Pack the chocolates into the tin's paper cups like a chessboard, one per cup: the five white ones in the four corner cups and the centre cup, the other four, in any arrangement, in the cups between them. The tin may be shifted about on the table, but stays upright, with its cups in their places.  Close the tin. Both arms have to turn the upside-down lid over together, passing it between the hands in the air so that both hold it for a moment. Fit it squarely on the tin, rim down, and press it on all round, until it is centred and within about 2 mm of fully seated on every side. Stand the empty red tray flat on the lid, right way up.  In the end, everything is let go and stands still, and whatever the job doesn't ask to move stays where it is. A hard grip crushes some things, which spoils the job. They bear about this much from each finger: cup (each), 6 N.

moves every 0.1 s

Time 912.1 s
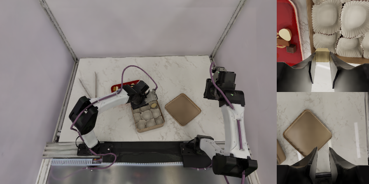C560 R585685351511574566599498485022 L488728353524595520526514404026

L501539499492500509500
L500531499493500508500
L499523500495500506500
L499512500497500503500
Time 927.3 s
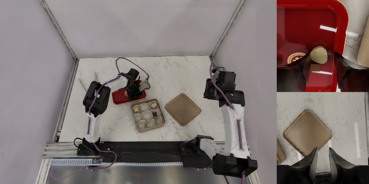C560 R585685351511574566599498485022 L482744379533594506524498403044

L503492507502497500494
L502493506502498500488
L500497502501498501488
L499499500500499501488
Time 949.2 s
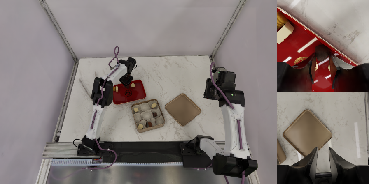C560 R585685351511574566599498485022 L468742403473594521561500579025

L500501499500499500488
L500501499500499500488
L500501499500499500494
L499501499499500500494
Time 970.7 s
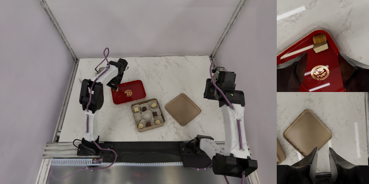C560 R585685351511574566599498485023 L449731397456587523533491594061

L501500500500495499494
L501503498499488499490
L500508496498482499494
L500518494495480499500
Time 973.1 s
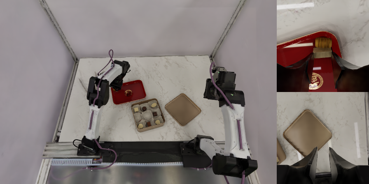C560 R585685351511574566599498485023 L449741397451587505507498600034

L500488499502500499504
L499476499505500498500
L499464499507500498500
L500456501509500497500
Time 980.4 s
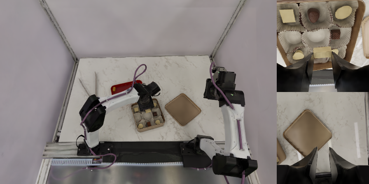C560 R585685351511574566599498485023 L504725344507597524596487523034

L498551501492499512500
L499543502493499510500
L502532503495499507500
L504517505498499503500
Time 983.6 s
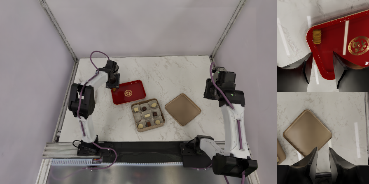C560 R585685351511574566599498485023 L447733394502593538600500495040

L493497522506508499500
L500496514505507498500
L502495511505505498500
L502496510504504498500
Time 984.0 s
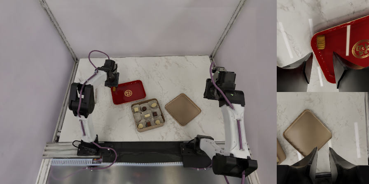C560 R585685351511574566599498485023 L446733396503592539600501490040

L502496509504503498500
L502496508504502498500
L501496508504502498500
L501497506503501498500
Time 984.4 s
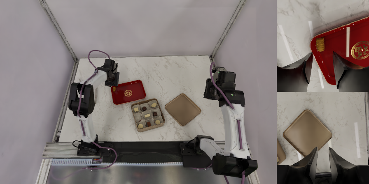C560 R585685351511574566599498485023 L447733398505591541599500488040

L500498503
hold
hold
hold
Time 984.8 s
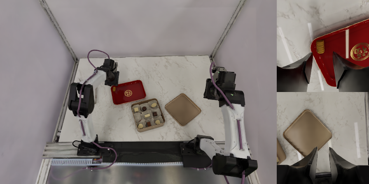C560 R585685351511574566599498485023 L447732399506590543599499488040

L500500498
L500500498
L500500498
L500500498
L499500498
L499500498
L500500498
L499502498499500500494
L499505498498500501494
L498513498496500501489
L498521498494500501493
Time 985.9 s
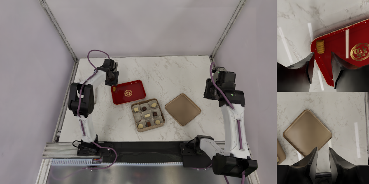C560 R585685351511574566599498485023 L447733399506590542599499488030

L497528498492499502495
L497533499491499502500
L497528500493500502500
L497520502495500501500
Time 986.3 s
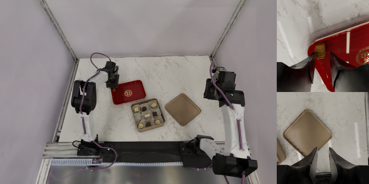C560 R585685351511574566599498485023 L446741397505593535599500488028

L498510504
L498506505
L499504504
L499504503
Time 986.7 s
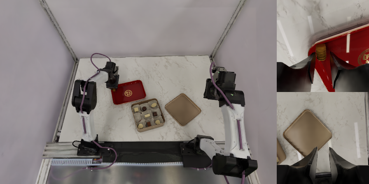C560 R585685351511574566599498485023 L446742398504594535599500488028

L500504503
L500504503
L499504502
L499503500
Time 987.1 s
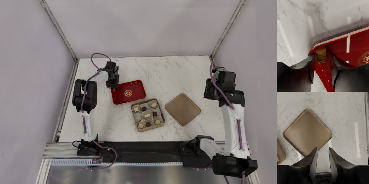C560 R585685351511574566599498485023 L446743399505594535599500488028

hold
hold
hold
L500500499499499501494
L500500499499499501494
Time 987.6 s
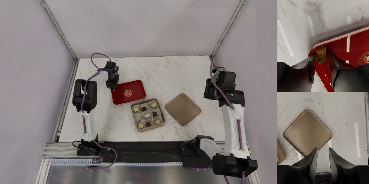C560 R585685351511574566599498485023 L446743399505594534599500488025

L500500500500499501488
L500500499500499500488
L500500499500499500488
L500500499500500500490
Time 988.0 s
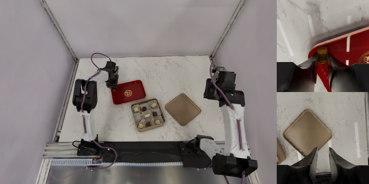C560 R585685351511574566599498485023 L446743399505594533599500488018

L500500499500500500494
L500500499500500500494
L500491500502500500494
L500481501505500499504
L501463500509500498500
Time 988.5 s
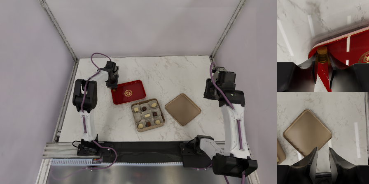C560 R585685351511574566599498485023 L446743399505594534599500488018

L502445499513500497500
L511438487513499497500
L520441475512499496500
L535462452504497496500
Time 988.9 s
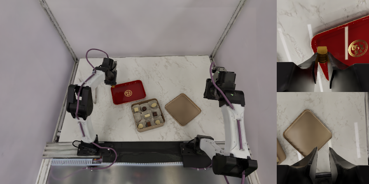C560 R585685351511574566599498485023 L448726396507589545599498488018

L549481435497497497500
L556495425492495497500
L556500423490493497500
L550501424490491496500
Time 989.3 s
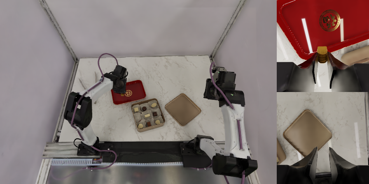C560 R585685351511574566599498485023 L466724375510592539599495487018

L547500427491489496500
L543498431493489497500
L540497435494489498500
L535496441495490498500
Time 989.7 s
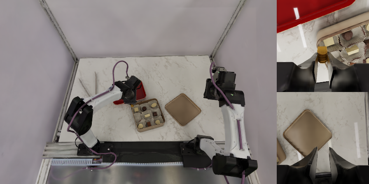C560 R585685351511574566599498485023 L482724354511594532599491491018

L530496446496490499500
L520496458497491500500
L512496469498492500500
L503496483500493500500
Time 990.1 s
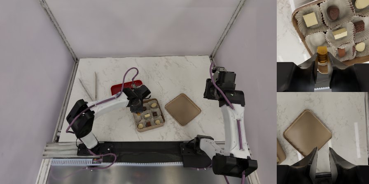C560 R585685351511574566599498485023 L491724341511595528599490496018

L499495493501495500500
L497495498502496500500
L496495498502498500500
L497495498
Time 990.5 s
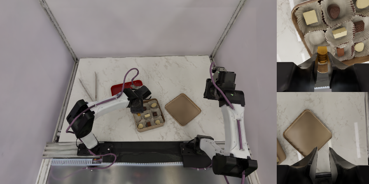C560 R585685351511574566599498485023 L491724341510595528600490499018

L497495498
L497495498
L497497498
L498500497
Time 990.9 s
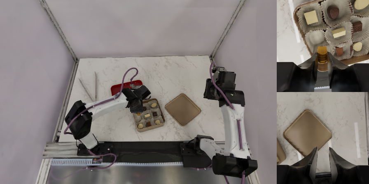C560 R585685351511574566599498485023 L491722341510595530599489500018

L498503498
L498504498
L499503499
hold
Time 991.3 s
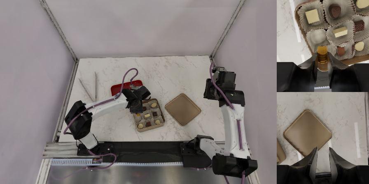C560 R585685351511574566599498485023 L490723340509595530600490500018

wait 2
L501505500499500501500
L501510500498500503500
L501524500495500506500
L501537500492499510500
L501546500490499512500
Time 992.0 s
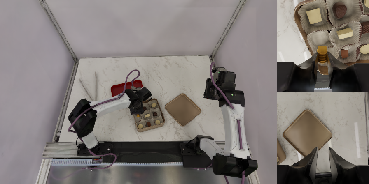C560 R585685351511574566599498485023 L489729339503597525600497500018

L503546502491499512500
L506534504493499508500
L509524506496499505500
R491506500499498500500 L508512506498500502500
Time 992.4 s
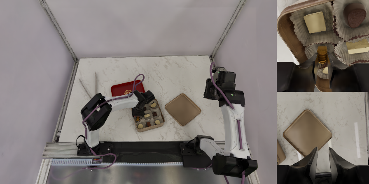C560 R585685351511574566599498485023 L488741339492598517600508500018

R482511500498497500500 L507505505
R461525499496494501500 L507501505500500500514
R445538499494492502500 L507500505500500500505
R435545499492490502500 L507492506502500497500
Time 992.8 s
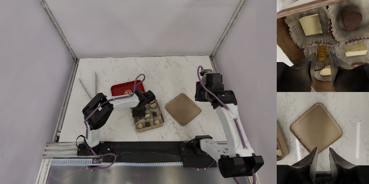C560 R571692350502578562600499499023 L489742339492598517600508500025

R434546501491490502500 L505484504503500495500
R435546504491490502500 L503468502507500491500
R435547504491490502500 L503452502510500487500
R438544504493491502500 L500440501512500484500
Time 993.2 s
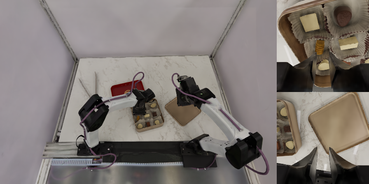C560 R549707349490586551599501517023 L491734341500597523600500501023

R440539504495492502500 L496439499513500484500
R445535505497495502500 L479447501512501489500
R449533505498497502500 L464455503511501494500
R462526505499499502500 L445459509511503499500
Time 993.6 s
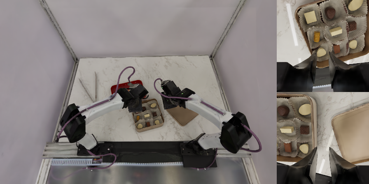C560 R532717349484589544596504526023 L489717341514593534599485500023

R473519505 L431461516513504503500
R486509505 L423464518515506507500
R494503504502502501500 L422466517517508510500
R499502502 L426469516517509512500
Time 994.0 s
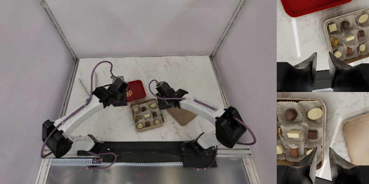C560 R525722350482588543596506527023 L469703347515586548599484498023

R501502501 L428472517516510512500
R502502500 L434475517513510512500
R502503500 L439477516511510511500
R502503500 L449478513508511508500
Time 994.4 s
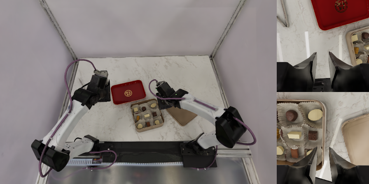C560 R525721351482588544596507526023 L445693354506578562600495496023

R502503500 L457476513507512506500
R502503499 L471477511506512503500
R501503498 L482477510507511502500
R501502498 L495483506505511500500
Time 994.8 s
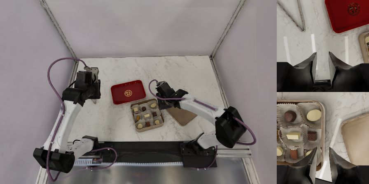C560 R526722351483588544596506526023 L434689357505577563600500492023

L501488504504509500500
L503490504504507499500
L503491504504505499500
L503491504504504499500
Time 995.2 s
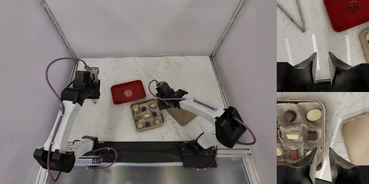C560 R526722351483588544596506526023 L433688357508577563599501487023

L502491504504503498500
L502491504504502498500
L501493504504501499500
L501494504503501499500
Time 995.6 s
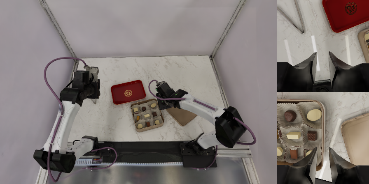C560 R526722351483588544596506526023 L433687357510576564599500485023

L501496504
L501497504
L500499503
L500500502
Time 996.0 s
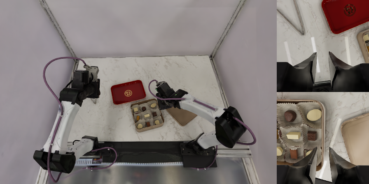C560 R526722351483588544596506526023 L434686357511575565599499484023

hold
hold
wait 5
R498504498499501499500
R496507496498501499500
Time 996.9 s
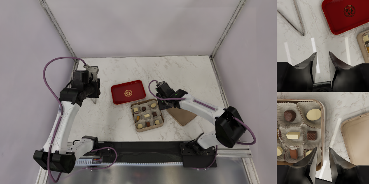C560 R526722350483588544596505526023 L434685358511575566599499484023

R495511495497502497500
R495513495496502497500
R496517497495502495500
R497519500494501495500
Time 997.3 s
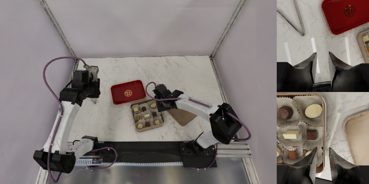C560 R525728348488592538597503524023 L434685358511575566599499484023

R497517502496501495500
R496511503497500497500
R494504506499500498500
R493501507
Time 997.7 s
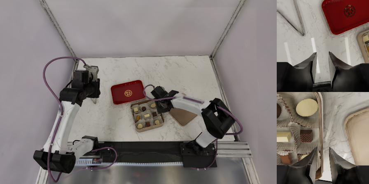C560 R526734347493594532597499524023 L434685358511575566599499484023

R493498507
R492495508
R492492508503500502477
R492492508503500502477
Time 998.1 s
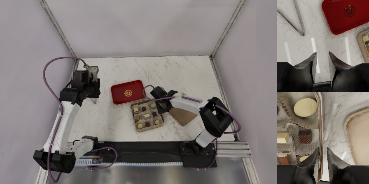C560 R526736347494595531597498524015 L434685358511575566599499484023

R492492508503500502485
R492492508503500502500
R492492508503500502500
R493492507503500502500
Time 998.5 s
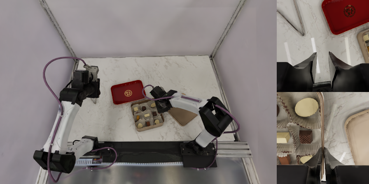C560 R526736348495595531597497524003 L434685358511575566599499484023

R494482507503500502497
R496473506502500502497
R499468506501502502497
R502466506501503502497
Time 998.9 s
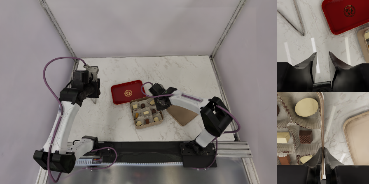C560 R524730350495594533597497524003 L434685358511575566599499484023

R510471510500510502497
R515476514500517502497
R522482523501527503497
R525488529501534502497
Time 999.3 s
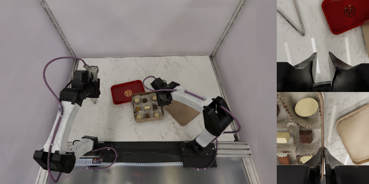C560 R528724355500594534600497509003 L434685358511575566599499484023

R526493531501538502497
R525498532500539501497
R526500531500540501497
R526499531500540501497
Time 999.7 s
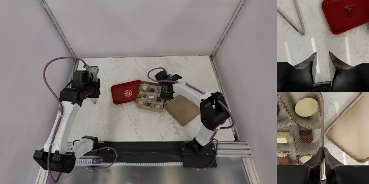C560 R535724365512594531596497473003 L434685358511575566599499484023

R527498531501541501497
R527497531501541501497
R528498530501541501497
R528498530501541500497
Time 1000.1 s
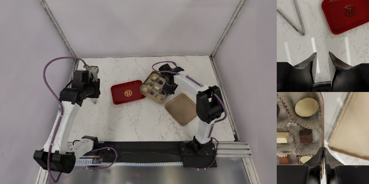C560 R542724375521594525579499439003 L434686358511575566599499484023

R527501526500537500497
R526504523500534499497
R523510517500526499497
R520514512500519498497
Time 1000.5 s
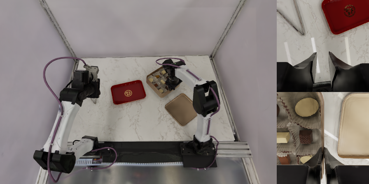C560 R547725383527595518559499419003 L434686358511575566599499484023

R516519509500512498497
R513520508501507498497
R510519508502504499497
R509518507502503499497
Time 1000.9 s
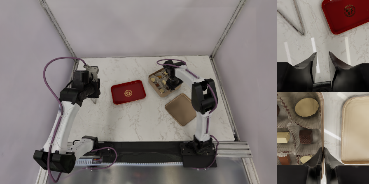C560 R550731385529595515552498415003 L434686358511575566599499484023

R509514503502503499497
R509511499
R509508498
R509505498
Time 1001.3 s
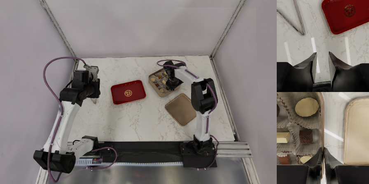C560 R550733386528595516552499414003 L434686358511575566599499484023

R509505498
R509505497
R509504497
R506501499
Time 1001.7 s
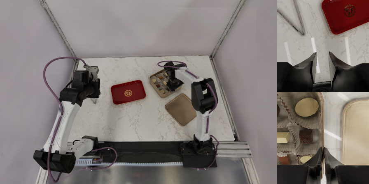C560 R551735385529594515550498413003 L434686358511575566599499484023

R503498501
R500496502
R499497501
R499497500
R499497500
R499497500
R499497500
R499497500
R499497500
R500497500
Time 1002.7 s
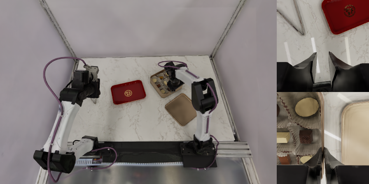C560 R552735385530594515550498413003 L434686358511575566599499485023

R500497500500499500520 L510497497507502496500
R500497500500499500520 L521493493514503492500
R499491500502499500518 L535492492522506485505
R500487499502499501500 L547484496529509480505
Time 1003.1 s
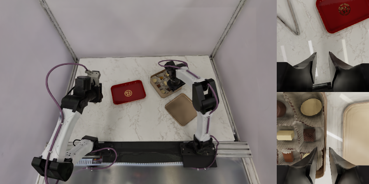C560 R552733386529594518550502413022 L438689353517569570598495482025

R501479497504499501500 L547482503531510476514
R502471496506500502500 L547482507530512473510
R510478489502489501500 L543481510528513473517
R520489483496479499500 L542478509528514473510
